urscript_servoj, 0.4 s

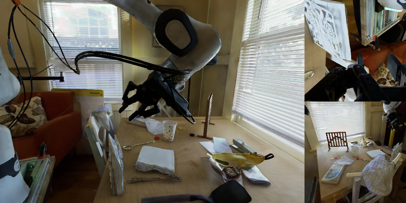R joints -13 9 -2 -114 13 78 -93, 380 -40 283, -60 41 -69, -73 9 68, 39. Camera 263 -510 438, 39 89 -23, 92 -40 2
servoj([-0.2348, 0.1565, -0.0433, -1.9836, 0.2318, 1.3598, -1.6262])
rq_move(140)

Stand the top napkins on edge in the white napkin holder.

servoj([-0.2429, 0.1642, -0.0310, -1.9750, 0.2282, 1.3550, -1.6217])
rq_move(141)
